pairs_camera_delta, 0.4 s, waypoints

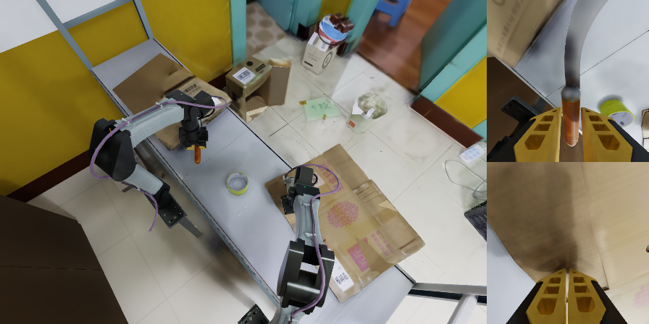R 194 169 910, 8 30 95, 99 -17 -3, 0. L -178 -59 904, -1 47 88, 100 -8 5, 22. Camera 914, 0 -44 -90

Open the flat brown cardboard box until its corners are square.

R: position x=-12 y=+28 z=+0 rotation rx=-3.7 ry=-1.8 rz=+0.2 | L: position x=-7 y=-21 z=+1 rotation rx=+1.6 ry=+0.9 rz=+0.5 grip=-22
